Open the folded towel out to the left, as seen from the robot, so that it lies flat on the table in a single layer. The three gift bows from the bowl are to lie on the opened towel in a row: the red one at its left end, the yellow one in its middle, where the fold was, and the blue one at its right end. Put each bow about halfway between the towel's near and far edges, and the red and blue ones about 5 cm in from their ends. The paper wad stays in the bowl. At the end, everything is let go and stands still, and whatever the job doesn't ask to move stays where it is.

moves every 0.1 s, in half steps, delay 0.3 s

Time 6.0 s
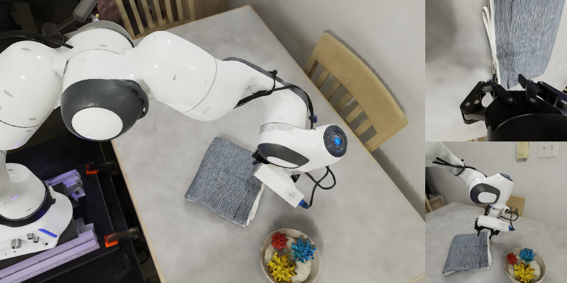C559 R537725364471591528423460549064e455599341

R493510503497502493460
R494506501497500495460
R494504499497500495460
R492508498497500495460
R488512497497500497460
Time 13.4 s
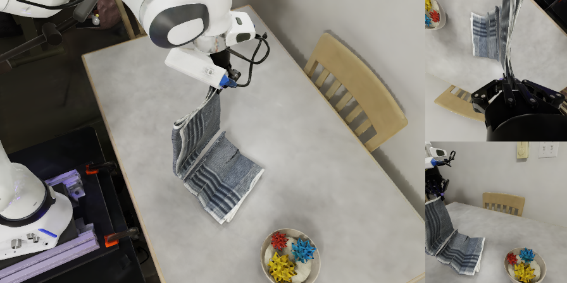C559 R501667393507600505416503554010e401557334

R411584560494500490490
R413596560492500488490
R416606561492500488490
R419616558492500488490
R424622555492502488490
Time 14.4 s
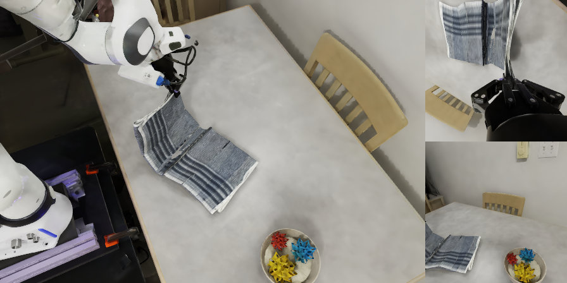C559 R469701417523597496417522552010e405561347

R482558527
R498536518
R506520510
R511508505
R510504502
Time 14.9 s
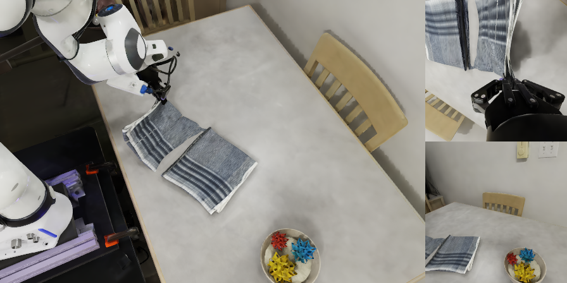C559 R458718423525597494418525552010e411567359

R508502502
R506504501
R506504501
R504504501
hold
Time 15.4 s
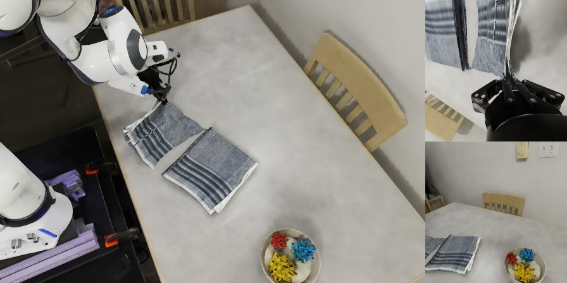C559 R458719424526596494419525552009e412568360

hold
hold
hold
hold
R500498500498500498520
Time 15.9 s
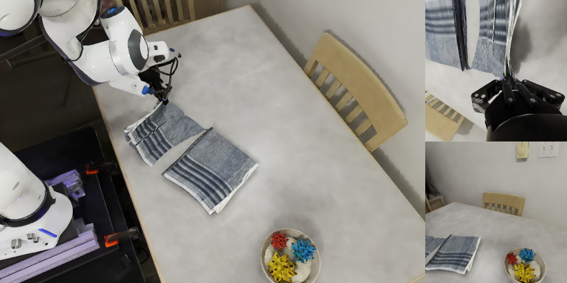C559 R459719424526596494419525552009e412569361

R500498500498500498520
R500498500500500500519
R500500498500500500511
hold
hold
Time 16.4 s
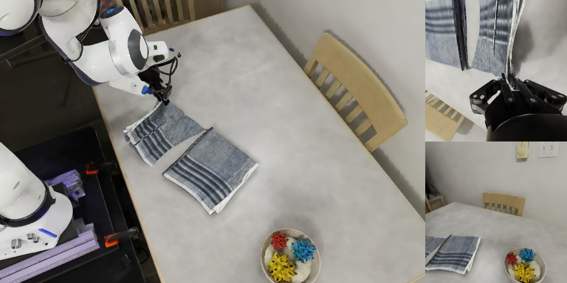C559 R459719424526596494419526552022e412569361

hold
hold
hold
hold
hold
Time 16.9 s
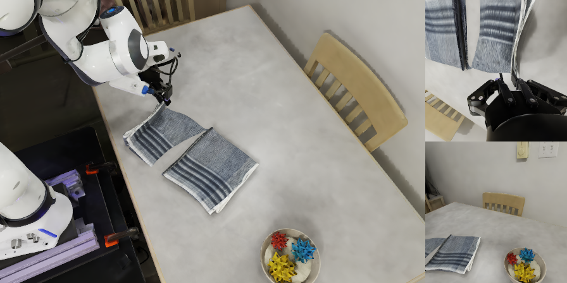C559 R459719424527596494419526552029e412569361

hold
R485518501501500504500
R472536504502500511500
R455546508505500515500
R441550515505502522500
R441544515507502522500
R447536515507500522500
R465524510507498516500
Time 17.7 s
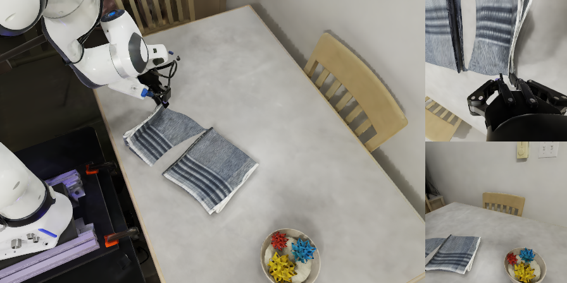C559 R456723424523597494418523552029e413570363

R476516507506498512500
R485510505504498509500
R489506504503498507500
R491502502503498507500
R493500505503498505500
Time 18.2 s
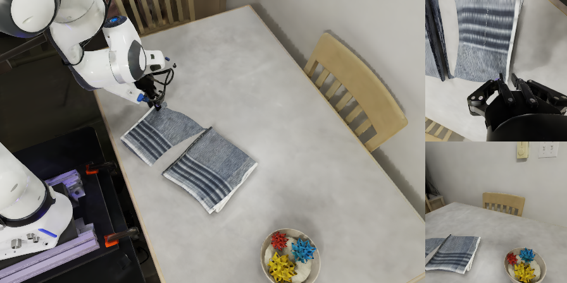C559 R449729426515599496417515554029e416573365

R493500505
R493500505
R493500503
R496500499
hold
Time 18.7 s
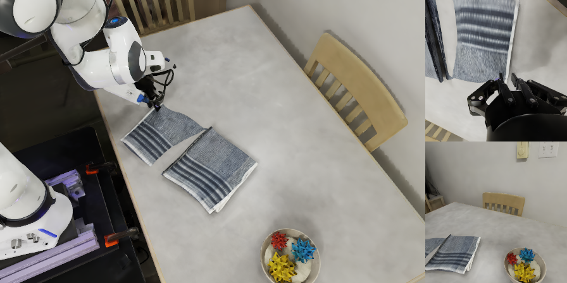C559 R448729426514599497417514554029e416573365

hold
hold
hold
hold
hold
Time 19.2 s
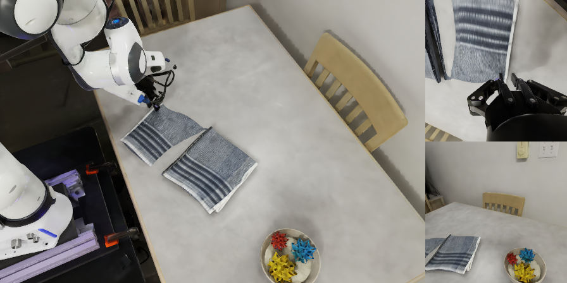C559 R448730426513599497416512553029e417573365

R500476500
R500454500
R508402492
R517356479
R559360431495502497500
R594384386495506497500
R620424349497512497500
R630456335496516501500
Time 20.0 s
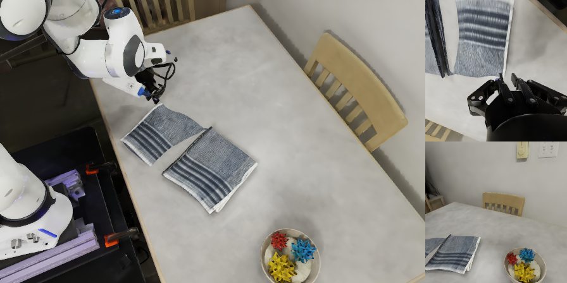C559 R449719428510599500416509554029e414569359

R629474337497518503528
R629480347499518504528
R627482355499518504526
R626482359500518502517
R628480363500518502508
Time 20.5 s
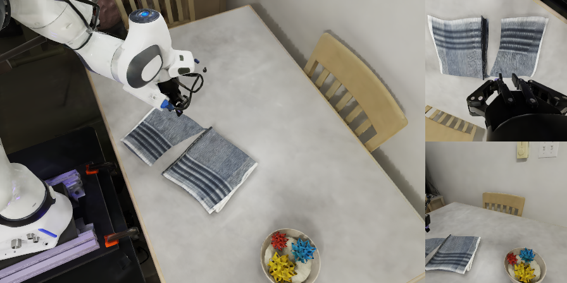C559 R475708400509600498422508562041e410562344

R630482363501518504500
R630486361501520506500
R632492362500520508500
R632496360500520508500
R632500360500518510500
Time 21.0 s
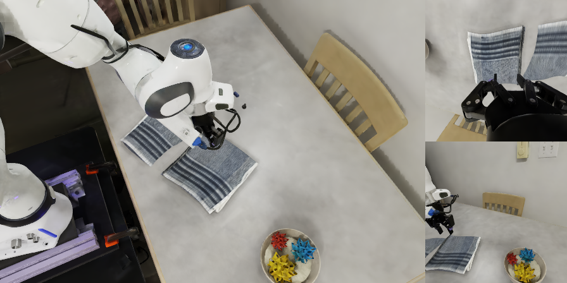C559 R497705374509600499430507571058e415562337

R632500360500518510500
R635502358500518510500
R635502358500518510500
R637502357500520510500
R637502357500520510500
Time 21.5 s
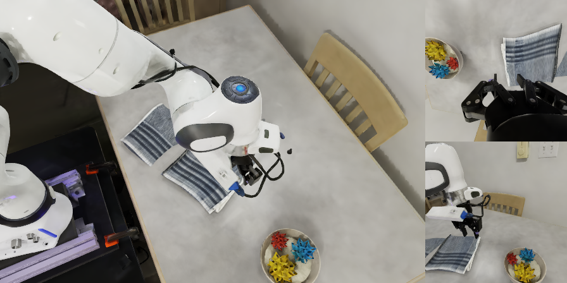C559 R520703345506600499440504580058e425566331

R637502357502520509500
R626504369500514508500
R617504383500510508500
R594506413501506506500
R576506437499504506500
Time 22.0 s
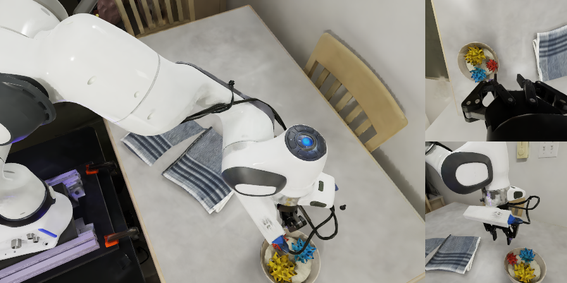C559 R542701316503600500451501587058e438575324

R551506466
R532504485
R519500498
R510498500
R506498499
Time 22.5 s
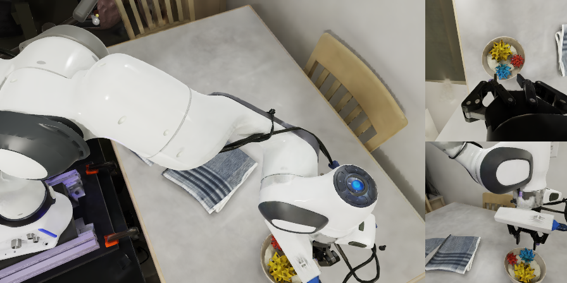C559 R556702301502600501455500589058e447585319

R504498499
R504498499
R504500499
hold
hold
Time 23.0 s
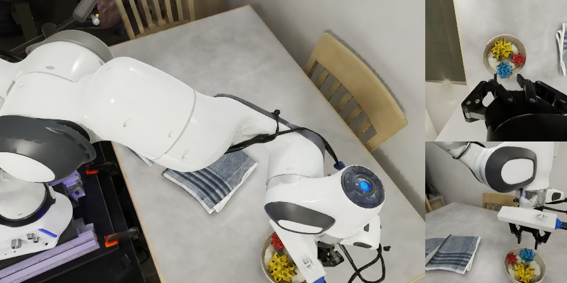C559 R557702301501600501455500589058e449586319

hold
hold
hold
hold
hold
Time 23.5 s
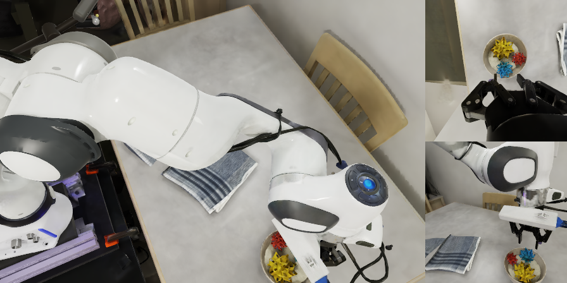C559 R558702301500600500454500589058e450588319

hold
R498520502500498500500
R496542501500494500500
R496570501500490500500
R500592502500486498500
R504592501501486496500
R506586501501488496500
R508562502501492494500
R510540500501492494500
R512520501501494494500
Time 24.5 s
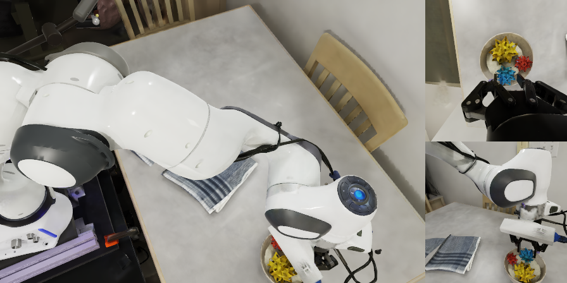C559 R556714301497600499452499587058e453592319

R512508501501494494500
R514502501501494494500
R512502503501494494500
R512502503501494494500
R510504502501494494500
